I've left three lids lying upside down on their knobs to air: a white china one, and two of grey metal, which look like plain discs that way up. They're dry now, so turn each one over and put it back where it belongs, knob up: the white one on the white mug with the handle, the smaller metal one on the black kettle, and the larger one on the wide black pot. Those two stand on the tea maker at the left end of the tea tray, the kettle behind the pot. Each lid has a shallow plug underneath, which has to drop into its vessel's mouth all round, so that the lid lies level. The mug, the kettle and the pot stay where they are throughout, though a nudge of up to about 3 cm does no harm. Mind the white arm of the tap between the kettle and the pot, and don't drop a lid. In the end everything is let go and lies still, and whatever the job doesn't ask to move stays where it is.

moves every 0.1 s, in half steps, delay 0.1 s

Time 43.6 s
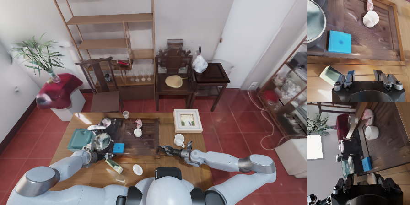C550 R505767359414537535533593482046e642696300 L419776345544583534589454499047e392639268

L520504480496494496500
L520504480496496496500
L522502480499496494500
L520502482499494494500
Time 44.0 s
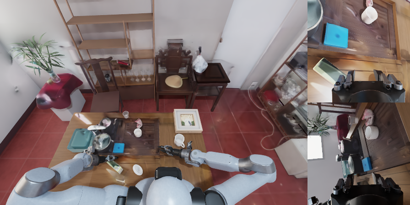C550 R505767359414537535533593482046e642696300 L423776341546582534587450503047e392638268

L522504480497494494500
L520506482497494494500
L520508482496494496500
L522508480496494496500
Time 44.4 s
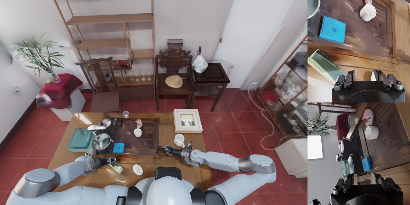C550 R505767359414537535533593482046e642696300 L427777337548581534584446508047e392638267

L524506480497494494500
L522506480497494494500
L522508482499494494500
L524508482499494494500
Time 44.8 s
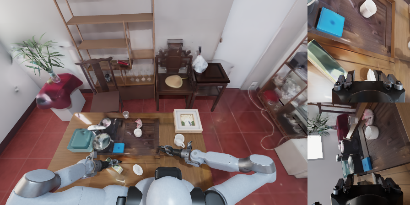C550 R505767359414537535533593482046e642696300 L431779333550580534581443513047e392638267

L524510480497494494500
L524512482497494494500
L521512484497494494500
L522514482497496494500
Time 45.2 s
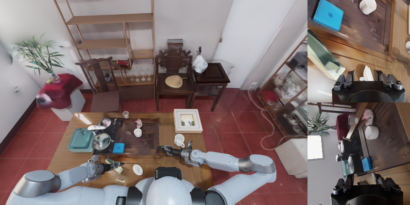C550 R505767359414537535533593482046e642696300 L436781330552578535578440518047e391639267

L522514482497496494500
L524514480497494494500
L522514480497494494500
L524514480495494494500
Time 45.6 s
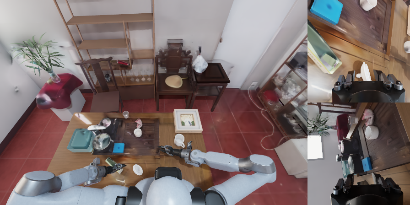C550 R505767359414537535533593482046e642696300 L440783327554576536575437521047e389642267

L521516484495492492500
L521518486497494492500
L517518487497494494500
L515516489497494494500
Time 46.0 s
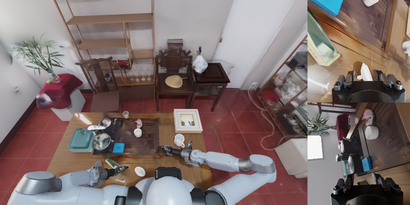C550 R505767359414537535533593482046e642696300 L444786324556574537570434526047e386646268

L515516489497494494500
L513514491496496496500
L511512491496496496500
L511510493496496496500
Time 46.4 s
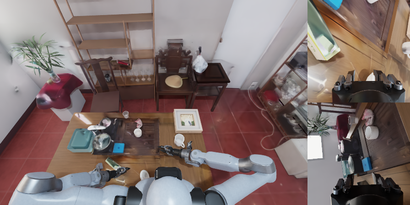C550 R505767359414537535533593482046e642696300 L447789323558573537567432530047e384649268

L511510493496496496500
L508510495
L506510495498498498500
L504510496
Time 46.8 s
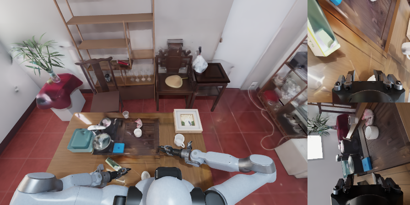C550 R505767359414537535533593482046e642696300 L449790322559572537564430533047e382652269

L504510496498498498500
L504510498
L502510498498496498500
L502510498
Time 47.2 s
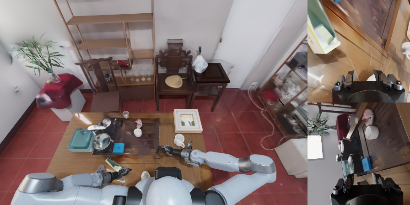C550 R505767359414537535533593482046e642696300 L451792322560571537562430534047e381654269

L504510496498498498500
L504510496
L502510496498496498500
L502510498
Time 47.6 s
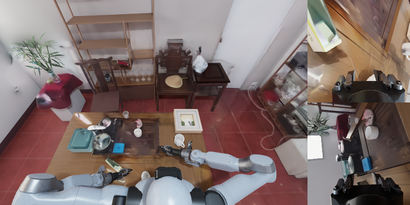C550 R505767359414537535533593482046e642696300 L452793321560570538561429536047e380657269

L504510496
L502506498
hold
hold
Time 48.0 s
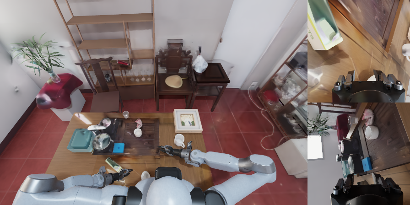C550 R505767359414537535533593482046e642696300 L452795321560570538560429537047e379659270

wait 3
L510500495500506500500e499504506
L534502479504524500500e498506518
L562500459510542503500e497512532
L574498450512548503500e499514536
L570496454512544501500e499514534
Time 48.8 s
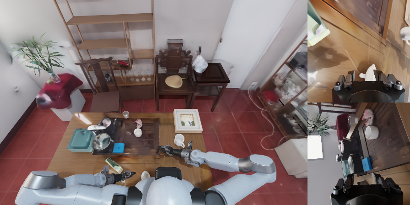C550 R505767359414537535533593482046e642696300 L460795315566570528568429519047e379660273

L547498470508530501500e498512524
L519498488502512500500e499504510
L504498496
hold
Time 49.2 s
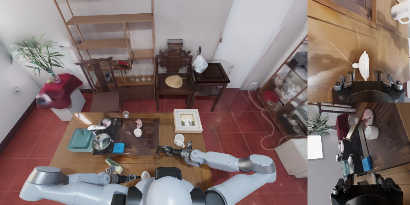C550 R505767359414537535533593482046e642696300 L468795310569569520570429504047e378663277

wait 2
L514512499e488526495
L540538503500502498500e469584481
L561552511e461628467
L549542516e473608468
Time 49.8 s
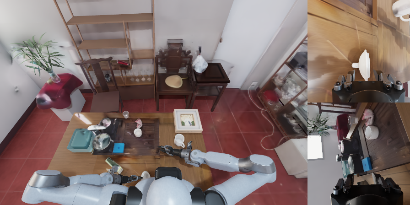C550 R505767359414537535533593482046e642696300 L473800310570569518570429503047e375671275

L523516512e489548485
L503504506
hold
hold
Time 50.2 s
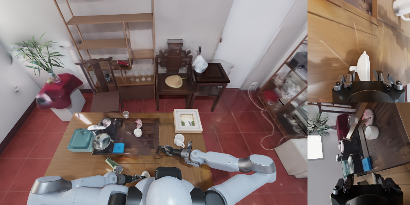C550 R505767359414537535533593482046e642696300 L478804312570568519569428503047e372683272

hold
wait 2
L500498500500500502460
L500498500500500502460
L502496500500500500465
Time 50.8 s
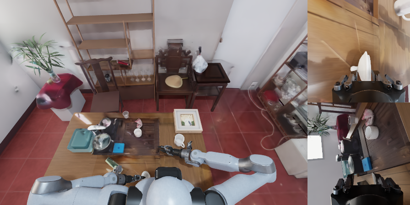C550 R505767359414537535533593482046e642696300 L477804312570569519570429503031e372683272

L500496502500500500474
L500486502500500500474
L500478500500500500474
L505458516516506495490
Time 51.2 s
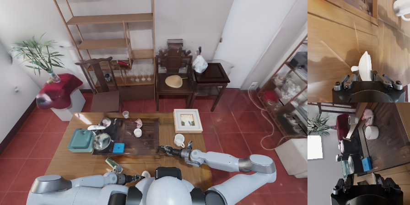C550 R505767359414537535533593482046e642696300 L477802312570569519570429504027e373680273

L507440531531510493490
L508426543533510491490
L512416551533506487490
L513412563535504487490
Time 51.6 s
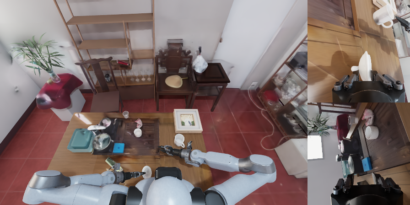C550 R505767359414537535533593482046e642696300 L479789320576559528564425485027e375670276

L513414563535504489490
L511420561539504491490
L511426557539506493490
L505460531557522515490
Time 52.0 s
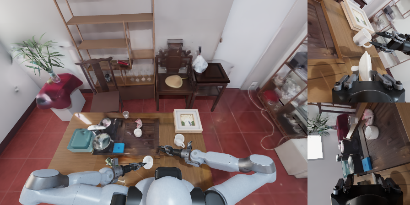C550 R505767359414537535533593482046e642696300 L482772332581543539557427462027e377665275

L499488512581538537490
L500500502585540543490
L500500502583540543490
L502496500583542541490
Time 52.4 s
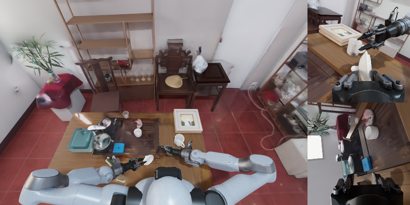C550 R505767359414537535533593482046e642696300 L482769335581541541552479417027e377664274

L500496502585542541490
L500496504585540541490
L500498504587540541490e492518475
L500496504587542541490e492518477
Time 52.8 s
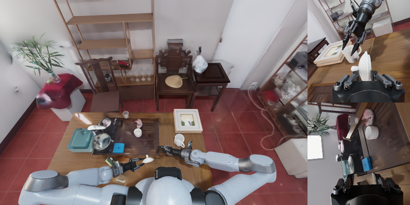C550 R505767359414537535533593482046e642696300 L482769335582541540519547414027e377665273

L499494506587540541490
L499494506585540539490
L502496502583542539490
L500498504546522522490
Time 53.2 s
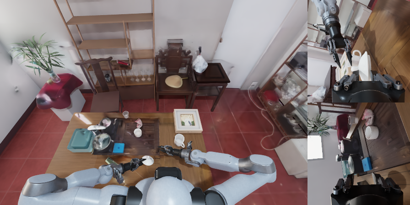C550 R505767359414537535533593482046e642696300 L482769336582541541474589462027e376667270

L500496504512504503490
L502496502
hold
hold
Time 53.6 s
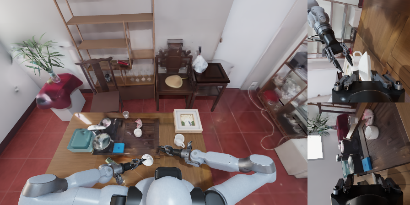C550 R505767359414537535533593482046e642695300 L481769336582540541467591476027e375668270

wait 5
R490492497504496498500e495496508
R469476491516482495500e486482527
R441456481535466491500e471462554
R426444470547452486500e456440571
R425448456556442481500e441416575
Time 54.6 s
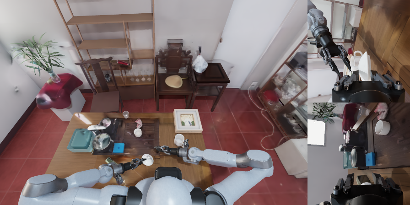C550 R497761355410536526538592505046e637690307 L482768336582540541467591476027e375668270

R436460450562436473500e430394570
R458480448565436467500e419378555
R482494456563438465500e415370537
R505512468555444462500e414376517
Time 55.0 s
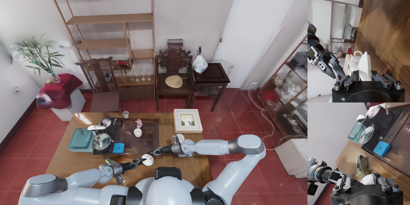C550 R485754343412548502539569561046e623669320 L482768336582540541467591476027e375668270

R521518486549454464500e422390501
R528516498537466469500e439414491
R522510504522480480500e463448491
R510504505509492493500e484480497
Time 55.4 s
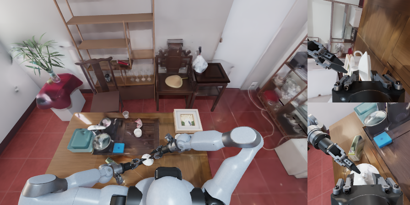C550 R489757340426567495528537589046e609650321 L482768336582540541467591476027e375668270

R504502502
hold
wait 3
L506490501
L512478503
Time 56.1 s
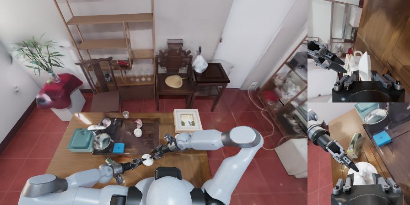C550 R490758340428569494526535590046e608648320 L482768336582540541467591476027e375668270

L518472505
L518470505
L514478501
L510486501
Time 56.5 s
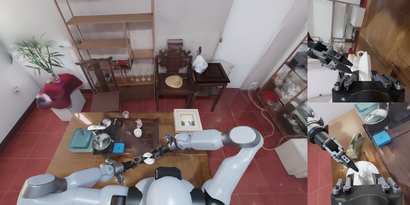C550 R490758340428569495526535590046e608647320 L485763337582540541467591476027e376666269

L506494501
L502496500
hold
hold
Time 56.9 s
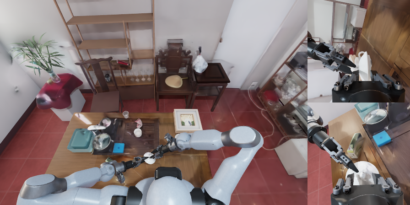C550 R490758340428569495526535590046e608647320 L486762337582540541467591476027e376665269

hold
R500500500500500500460
R500500500500500500460
R500500500500500500466
R500500500500500500485
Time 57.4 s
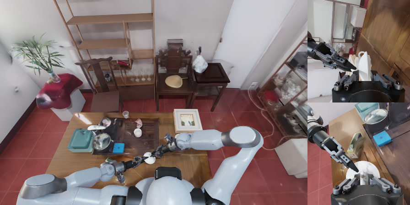C550 R490758340428569494526535590016e608647320 L486762337582540541467591476027e376665269

R500500500500500500485
R500500500500500500485
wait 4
L500500500500500500526
L498498500500500500526
L498500500500500500522
L498502500498498502507
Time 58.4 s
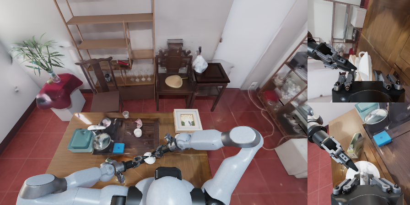C550 R490758340428569494526535590016e608647320 L486762337582540541467591476048e377664269

hold
hold
hold
hold
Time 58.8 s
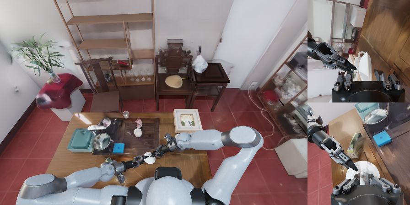C550 R490758340428569494526535590016e608647320 L486762337582541541467591475051e377664269

R527516536503512492490e504498494
R604556623508538475490e515494483
R708588702514566457490e527492468
R653556637510546471490e520494478
R685548620509546469490e520496476
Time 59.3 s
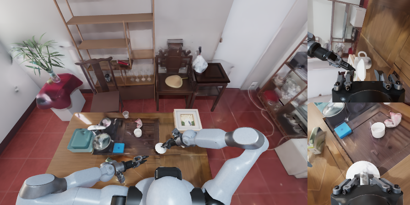C550 R514770365444581518556521580016e611646317 L485762337581541541467591475051e377664269

R746554627507556458490e524494472
R724542601507548464490e522498476
R593512536503520486490e509498489
R516502505
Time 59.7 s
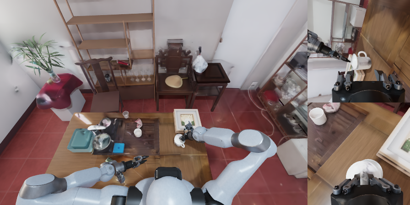C550 R553779385473590535581502559016e615646312 L485762337581541541467591475051e377664269

hold
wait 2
R500500504
R499502508
R497504508
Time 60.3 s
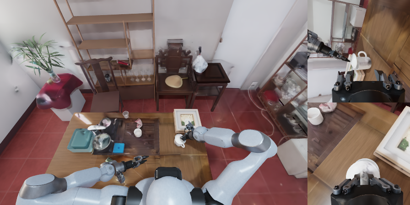C550 R554779386474590535582501558016e615646312 L485762337581541541467591475051e377664269

R493504507
R493504507
R495504510
R495504508
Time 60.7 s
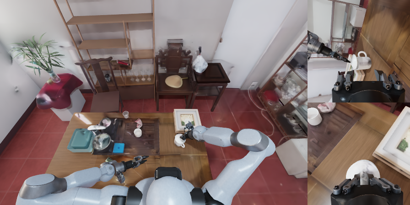C550 R554780388474590535582501558016e614646314 L485762337581541541467591475051e377664269

R495502510
R493502509
R493504509
R493504507
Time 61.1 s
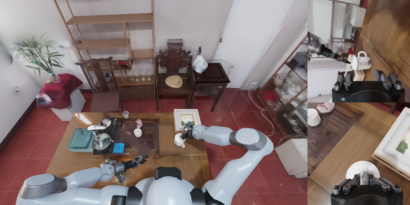C550 R554780390474590536582501558016e613647315 L485762337581541541467591475051e377664269

R495504508
R496504506
R496506502
R494506499
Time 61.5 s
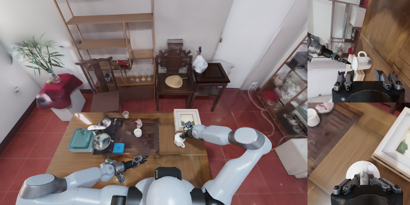C550 R554781391474590535582501558016e612648316 L485762337581541541467591475051e377664269

R496506500
R496506500
R498506502
R498506502
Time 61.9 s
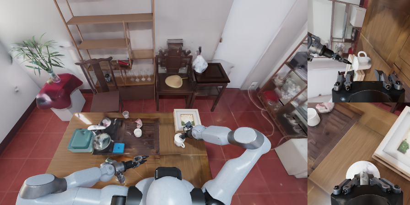C550 R553782391473590535582502558016e612648317 L485762337581541541467591475051e377664269

R498506502
R498506500
R498508498
R500500500
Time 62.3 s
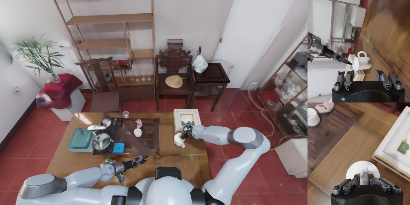C550 R553783392473589536582501558016e612649318 L485762337581541541467591475051e377664269

R500500500
hold
hold
hold
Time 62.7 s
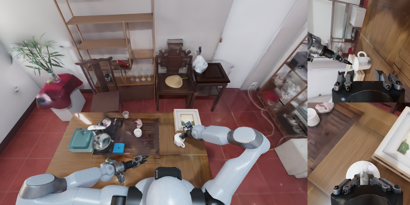C550 R553783392473590536582501558016e612649318 L485762337581541541467591475051e377664269

hold
R498502498
R498502496
R498504496
R498502496502500500531
R498502496500500500531
R500500496500500500525
R500498498500500500508
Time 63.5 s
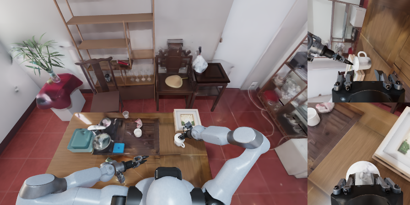C550 R553783391473590536581501558041e612649317 L485762337581541541467591475051e377664269

R500486498
R502474496
R504452494
R509438491
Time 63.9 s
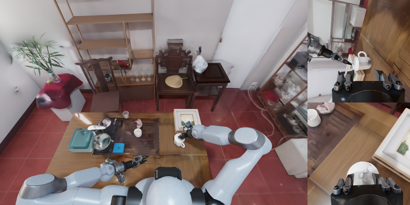C550 R553779391473590536581501558046e613647315 L485762337581541541467591475051e377664269

R507436493
R507444493
R502468494
R502488498
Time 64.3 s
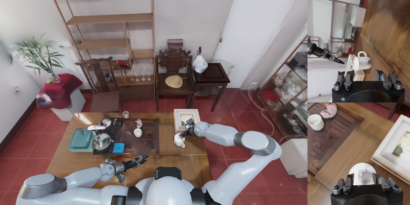C550 R555768389473590536581501558046e614641308 L485762337581541541467591475051e377664269

R500500496
hold
hold
hold
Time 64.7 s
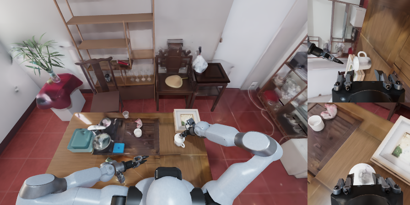C550 R555768389473589536581501558046e615641307 L485762337581541541467591475051e377664269

hold
hold
hold
hold
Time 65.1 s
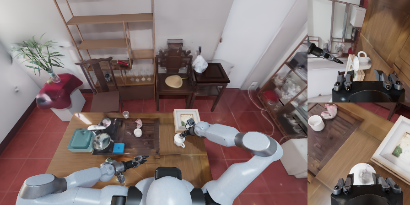C550 R555767389473589536581501558046e615641307 L485762337581541541467591475051e377664269

hold
hold
hold
hold
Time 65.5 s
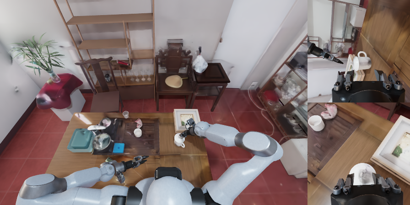C550 R555767389473589536581501558046e615641307 L485762337581541541467591475051e377664269

hold
hold
hold
hold
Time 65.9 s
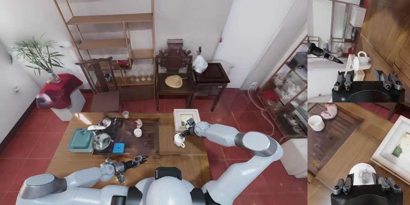C550 R555767389473589536581501558046e615641307 L485762337581541541467591475051e377664269

done
